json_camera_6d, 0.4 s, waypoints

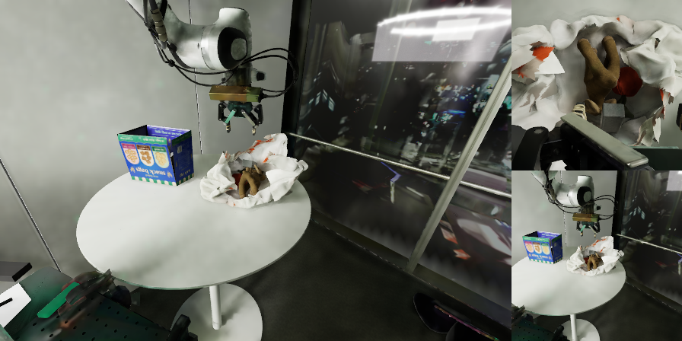R -51 -132 742, 0 80 61, -98 -12 16, 83. Camera 500, 4 -90 -44
{"arm": {"position": [-0.051, -0.132, 0.742], "rotation": [-0.196, 0.594, -0.781, -0.981, -0.118, 0.156], "gripper": 0.083}}

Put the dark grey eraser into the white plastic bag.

{"done": true}
